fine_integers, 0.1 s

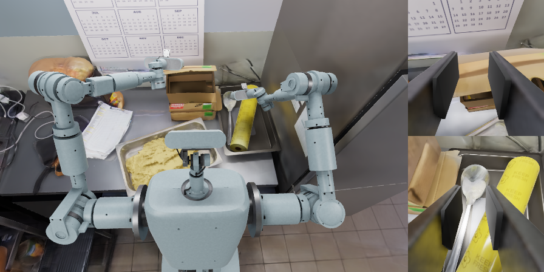R 712 -242 233, 64 11 -76, 17 -98 0, 24. L 727 127 459, 77 -7 -64, -9 -100 0, 31. Camera -198 -9 1271, 52 -2 -85, -2 -100 1
71219,-24192,23332,-28798,-2483,-10576,2444,72697,12719,45934,28056,-1355,13252,3082

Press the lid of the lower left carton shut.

71227,-24210,23336,-28800,-2484,-10580,2500,73080,12518,46028,28030,-1469,13237,3003
